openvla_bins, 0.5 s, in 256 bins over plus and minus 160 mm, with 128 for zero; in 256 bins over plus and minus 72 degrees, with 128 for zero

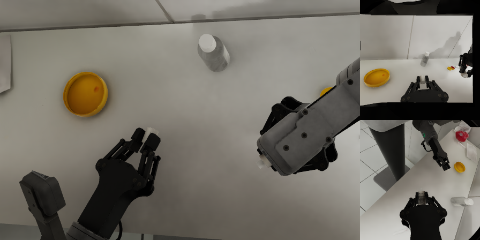R 112 42 626, -47 48 74, -62 -78 12, 18. L -45 25 697, 48 -85 22, 75 27 -61, 17. Camera 701, -27 -22 -94

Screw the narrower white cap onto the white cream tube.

121 89 102 147 118 124 0 160 92 90 125 156 142 0
